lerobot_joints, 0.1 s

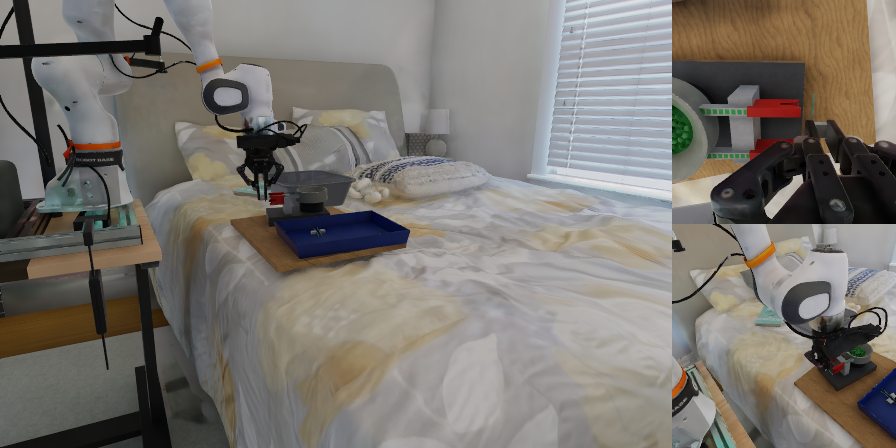R joints -38 13 21 -152 -14 165 -86, 411 -97 108, 3 2 -100, -99 15 -2, 15. Camera 164 -1309 344, 35 90 -25, 93 -36 0
{"j1.pos": -38.4, "j2.pos": 13.0, "j3.pos": 21.2, "j4.pos": -152.1, "j5.pos": -13.8, "j6.pos": 165.0, "j7.pos": -86.4, "grip.pos": 17}

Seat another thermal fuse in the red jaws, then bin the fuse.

{"j1.pos": -37.8, "j2.pos": 14.2, "j3.pos": 20.8, "j4.pos": -150.4, "j5.pos": -14.3, "j6.pos": 164.4, "j7.pos": -85.9, "grip.pos": 0}
